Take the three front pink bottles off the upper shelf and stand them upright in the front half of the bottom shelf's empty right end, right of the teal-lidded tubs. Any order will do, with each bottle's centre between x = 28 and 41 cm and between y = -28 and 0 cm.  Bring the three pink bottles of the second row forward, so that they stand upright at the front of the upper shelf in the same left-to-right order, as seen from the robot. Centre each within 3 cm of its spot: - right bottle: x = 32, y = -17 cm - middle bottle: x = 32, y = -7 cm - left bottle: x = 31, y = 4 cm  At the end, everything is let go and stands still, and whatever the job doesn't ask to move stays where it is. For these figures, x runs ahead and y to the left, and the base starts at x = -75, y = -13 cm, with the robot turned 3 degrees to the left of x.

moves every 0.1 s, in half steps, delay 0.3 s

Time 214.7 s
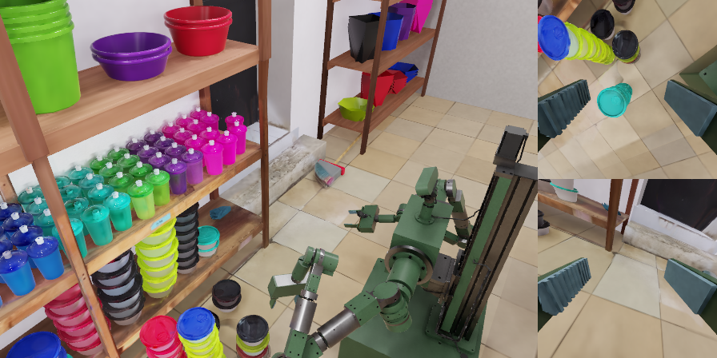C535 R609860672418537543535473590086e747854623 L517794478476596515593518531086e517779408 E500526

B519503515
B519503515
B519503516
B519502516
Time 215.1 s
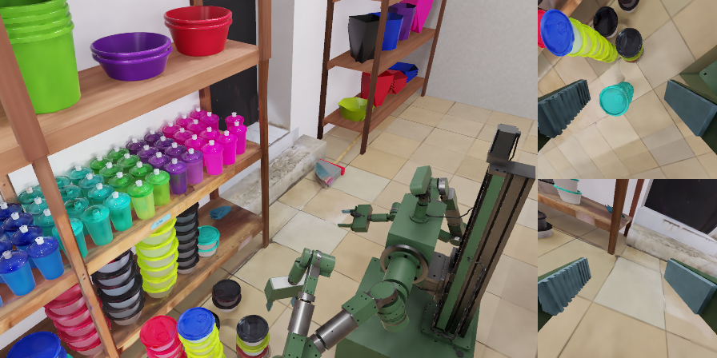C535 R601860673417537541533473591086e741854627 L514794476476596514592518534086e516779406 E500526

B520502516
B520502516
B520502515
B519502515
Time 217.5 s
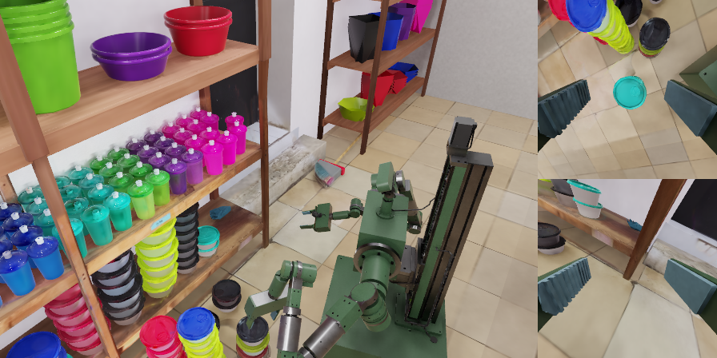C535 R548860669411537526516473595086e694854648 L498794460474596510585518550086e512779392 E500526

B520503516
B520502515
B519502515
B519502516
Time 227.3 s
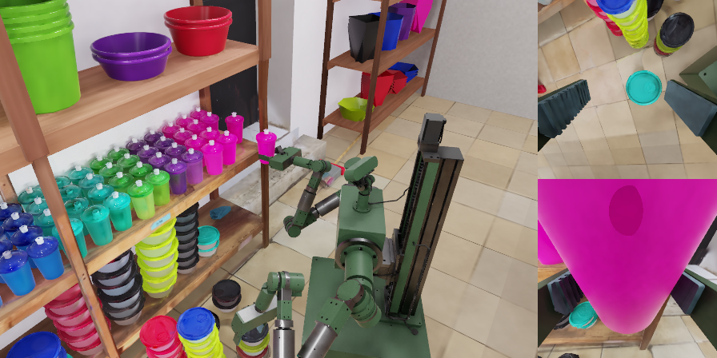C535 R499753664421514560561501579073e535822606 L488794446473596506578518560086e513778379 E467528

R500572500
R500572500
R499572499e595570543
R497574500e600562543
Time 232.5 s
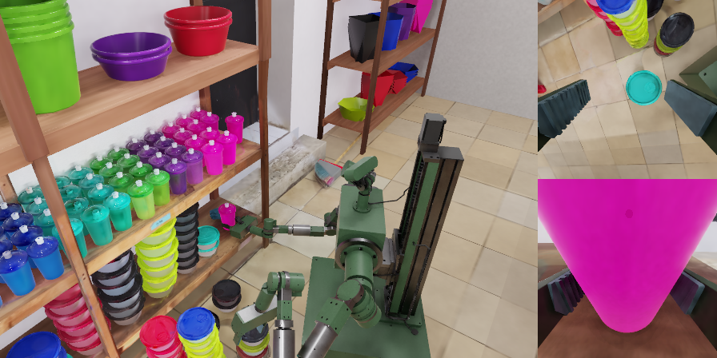C535 R445878688420516557558500581073e587860652 L488794446473596506578518560086e513778379 E467528

hold
hold
hold
hold
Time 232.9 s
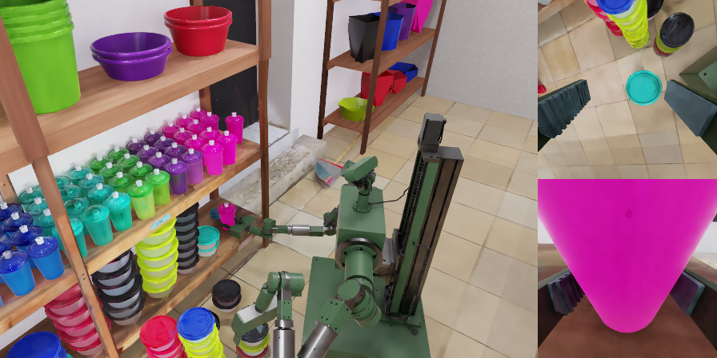C535 R444878689420515558558500581073e586860652 L488794446473596506578518560086e513778379 E467528

R500498500499500501514
R500500500499500501514
R500500500500500500510
hold
hold
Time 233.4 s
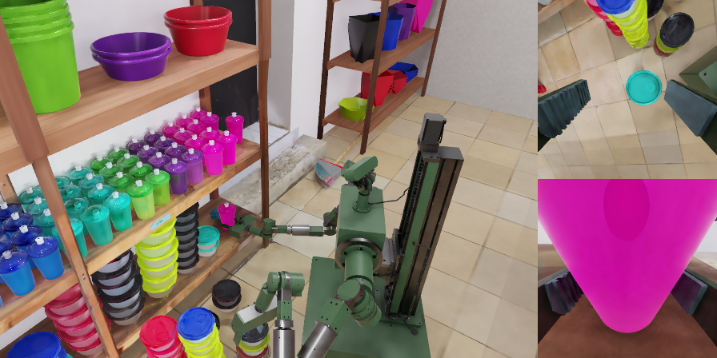C535 R444878690420515558558501581087e586860652 L488794446473596506578518560086e513778379 E467528

hold
R523498484
R549496468
R556486464500498500500
R552474465
R559450458
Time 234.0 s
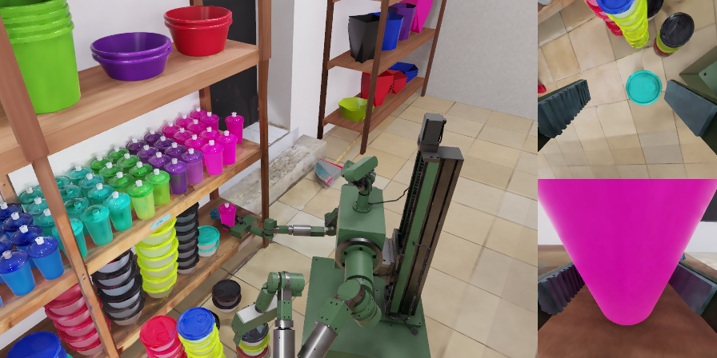C535 R449877687420514558558501581087e590861651 L488794446473596506578518560086e513778379 E467528

R568432453
R571426450
R571428450499498501500
R568424450
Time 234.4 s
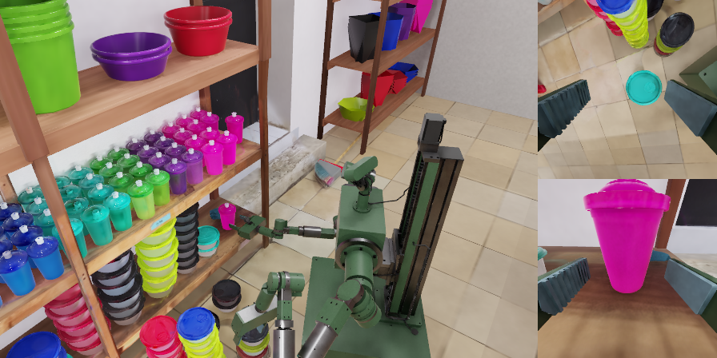C535 R461867677419514557557500582087e602863648 L488794446473596506578518560086e513778379 E467528

R565420453
R554412458500498500500
R544404462
R526394470
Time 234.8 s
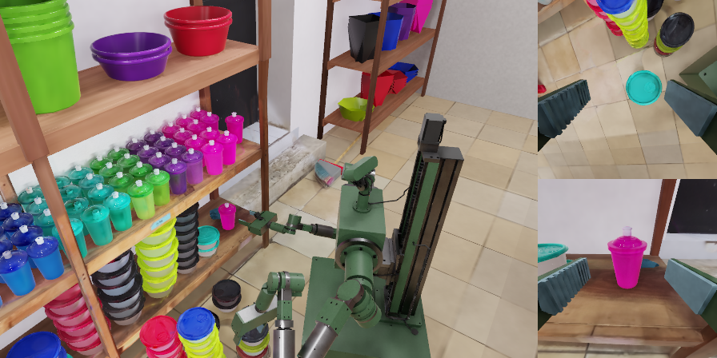C535 R474852669418514556557501582087e611863645 L488794446473596506578518560086e513778379 E467528

R512388475499498501500
R502386482
R493384487e411494463
R489382488499498501500e395488458
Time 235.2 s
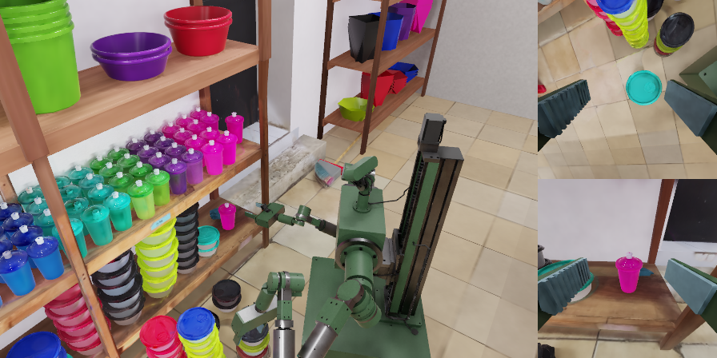C535 R482829660418514555555500583087e607863640 L488794446473596506578518560086e513778379 E467528

R489382488
R489382488
R489380488499498501500
R489380488
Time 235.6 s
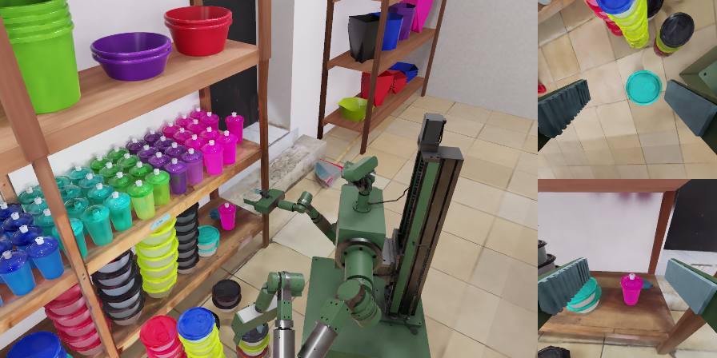C535 R480808658417514554555499584087e591861634 L488794446473596506578518560086e513778379 E467528

R491380487
R491380487497498503500
R489378488
R490378490
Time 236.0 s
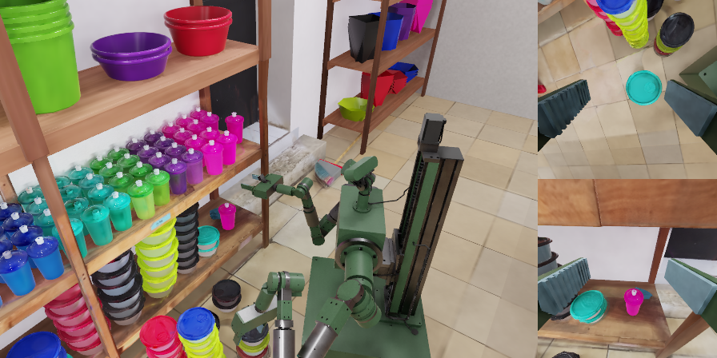C535 R478781656417514553554499584087e560849626 L488794446473596506578518560086e513778379 E467528

R491378487500498503500
R495416491e426418506
R497454494e458452517
R500482500
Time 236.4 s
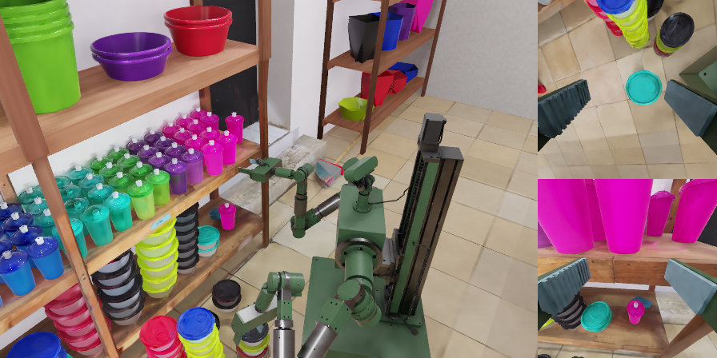C535 R476756654416514552553500585087e538832620 L488794446473596506578518560086e513778379 E467528

R500492500
hold
hold
R475510515
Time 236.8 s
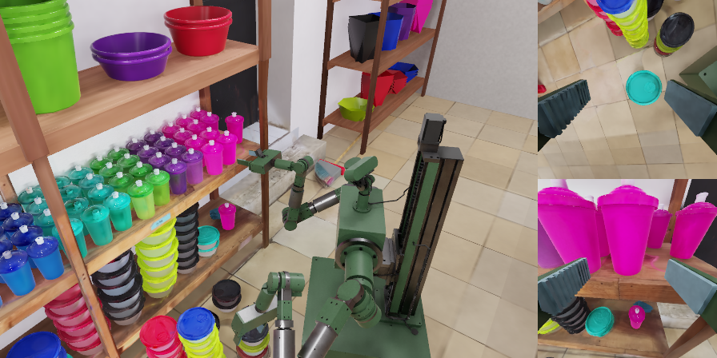C535 R475750653416513552553501585087e531823621 L488794446473596506578518560086e513778379 E467528

R452518528500500497500
R444520536
R442512538
R445510535
R468506522
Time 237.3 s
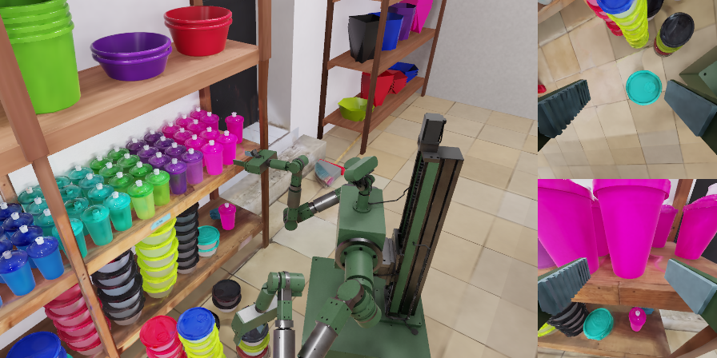C535 R469752656416514552552500585087e531825623 L488794446473596506578518560086e513778379 E467528

R474504519
R470500520
R471500519
R477500513
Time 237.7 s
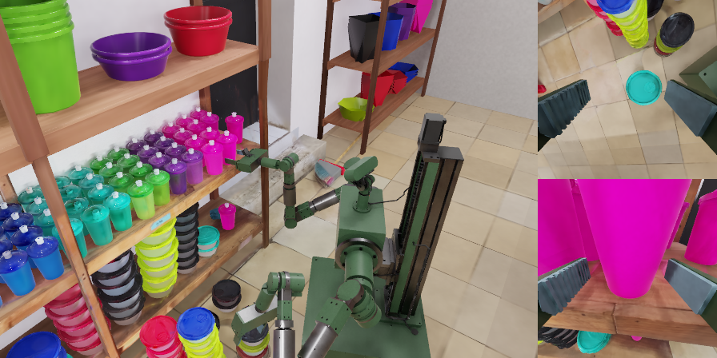C535 R459754662416514552552500585087e531826628 L488794446473596506578518560086e513778379 E467528

R481502512
R488500508
R496500504500500500460
R500498500500500500460e502500487
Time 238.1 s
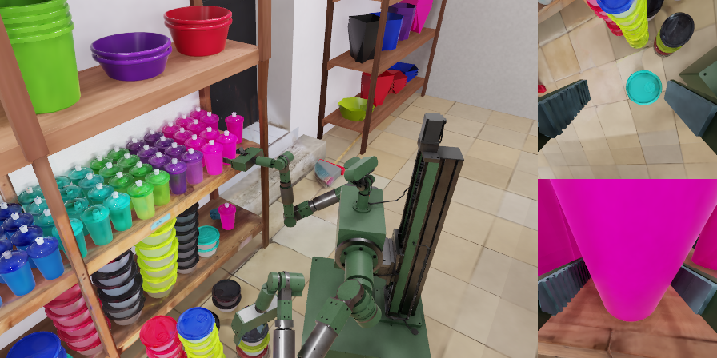C535 R453755666416515552552500585087e531826630 L488794446473596506578518560086e513778379 E467528

R500500500500500500460e502500487
R499500499500498500460
R499498499500500500460
R503484497
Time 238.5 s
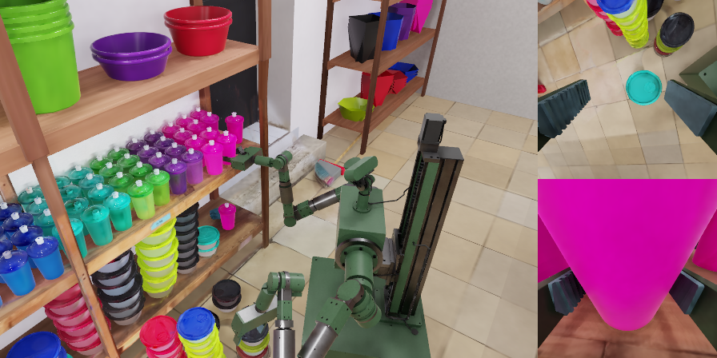C535 R453755667416515552553500585073e531825630 L488794446473596506578518560086e513778379 E467528

R507470496
R504476496
R501492499
hold
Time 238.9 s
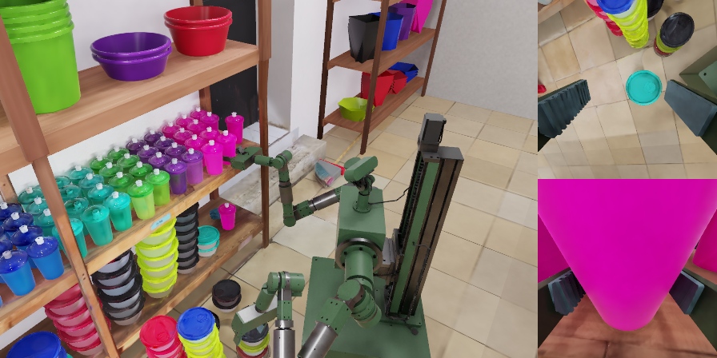C535 R453753666416515552553500585073e530824630 L488794446473596506578518560086e513778379 E467528

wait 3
R525498485
R551496469500504500490
R558496462500506500490
R559496461500506500490
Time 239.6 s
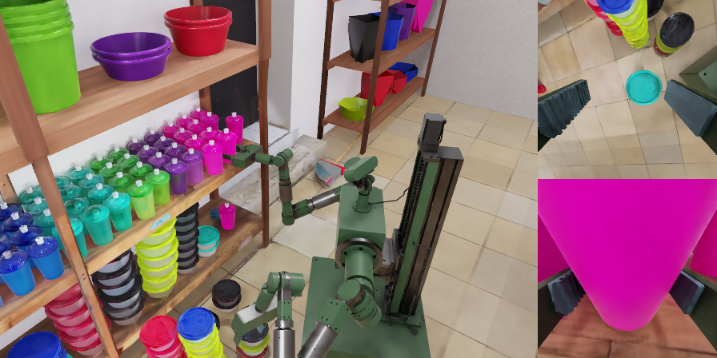C535 R456751665416515552553500585073e529822628 L488794446473596506578518560086e513778379 E467528

R558496462
R558498462501504501490
R561500462501506501490
R559502464500506500490
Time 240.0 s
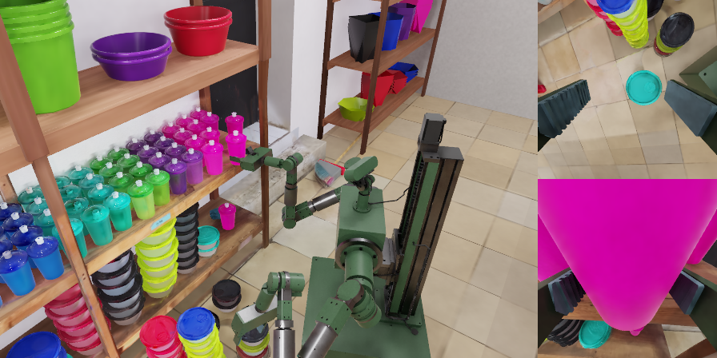C535 R468750657418515556556500583073e530822622 L488794446473596506578518560086e513778379 E467528

R548522472500508500490e510512496
R542542480500508500490e522534512
R527558494500506500490
R516568502500506500490
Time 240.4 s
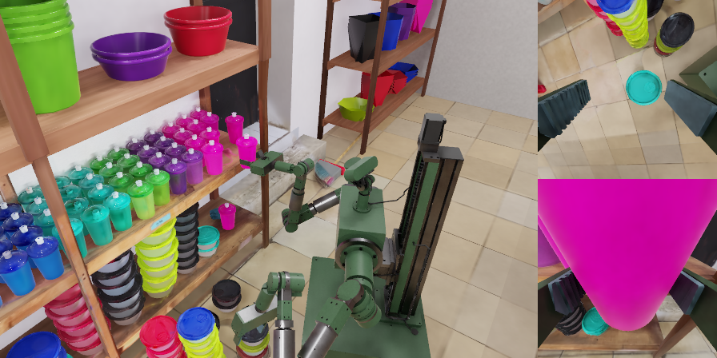C535 R480752650421514559560500580073e533825618 L488794446473596506578518560086e513778379 E467528

R513570505501506499490
R508570506500506500490e553556536
R505572509499506499490e555554539
R507570510500506497490
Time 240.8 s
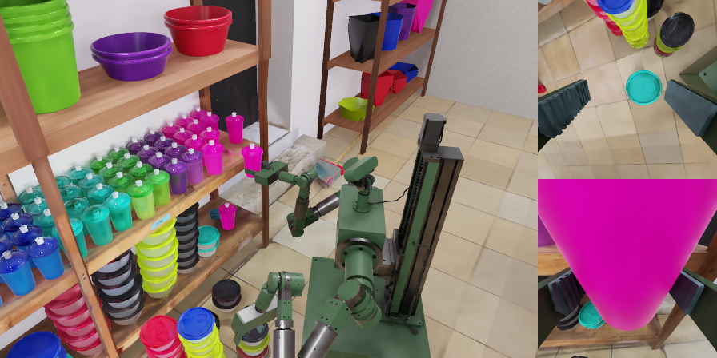C535 R484763649423514563563500577073e540834621 L488794446473596506578518560086e513778379 E467528

R507570507501506499490
R505570509
R505570509501504499490
R507570510500506500490
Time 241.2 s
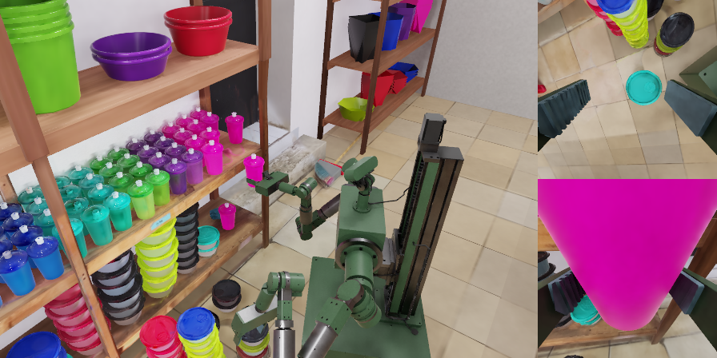C535 R486778651426515566567500574073e552845627 L488794446473596506578518560086e513778379 E467528

R507572510500506500490
R505570509501506499490e569530512
R507570507501506499490e568526508
R507572507500506497490
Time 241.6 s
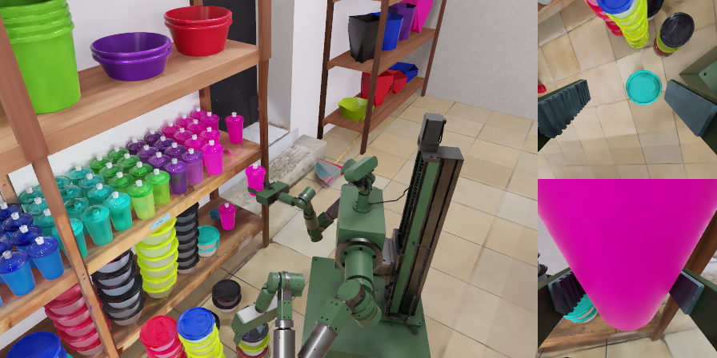C535 R487793653429514569569501572073e566854633 L488794446473596506578518560086e513778379 E467528

R507570510500506497490
R505568509500506500490
R507570507500506500490
R507570507501506499490
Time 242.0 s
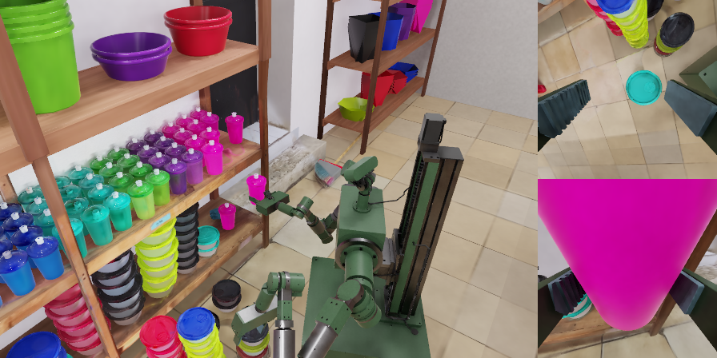C535 R488808654432515572573500569073e579859637 L488794446473596506578518560086e513778379 E467528

R507568510
R505570509500504500490
R508570509500506500490e542506501
R505568509501506499490e538504500
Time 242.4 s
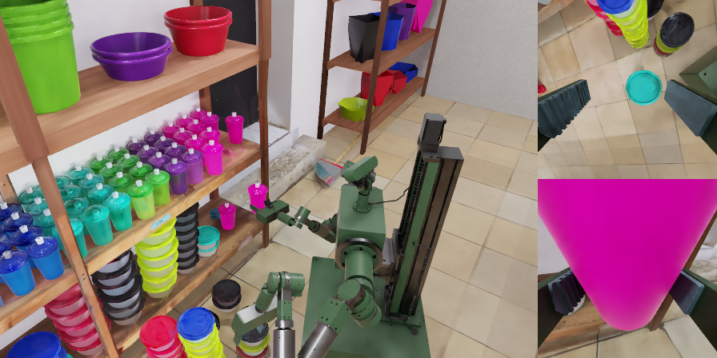C535 R489822656435515575576500566073e589862640 L488794446473596506578518560086e513778379 E467528

R504570510
R505568511500504500490
R505568514500506500490
R501568516501506499490
